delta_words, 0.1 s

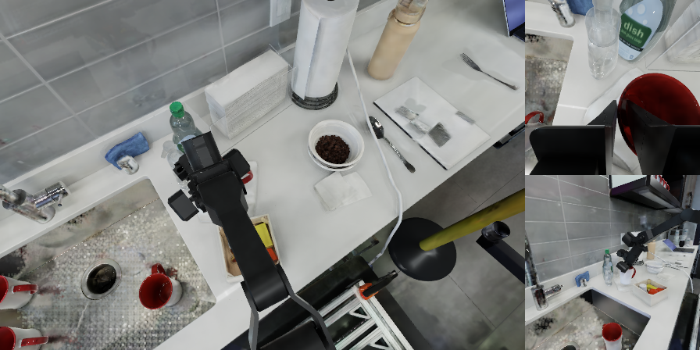R -135 635 289, -31 83 46, 75 -8 65, 9. Camera 750, 0 90 44, 100 0 0

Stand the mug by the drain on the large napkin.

R down 9 tipaway 0 close 9
